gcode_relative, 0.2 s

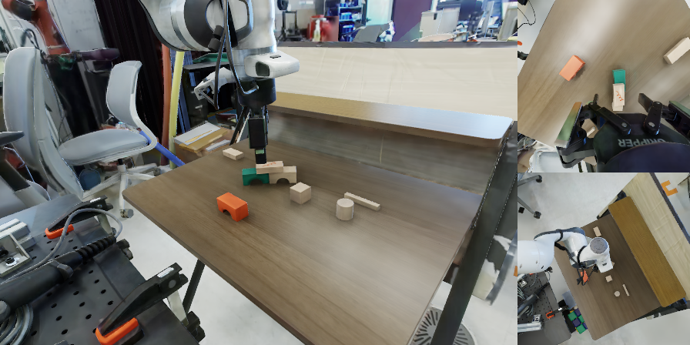R 654 43 75, 2 2 -100, 71 71 3, 89. Camera 282 -396 323, 56 69 -45, 75 -66 -8

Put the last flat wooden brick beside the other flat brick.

G91 G1 X0.9 Y0.2 Z-0.3 A-0.1 B0.1 C0.2 S88.6
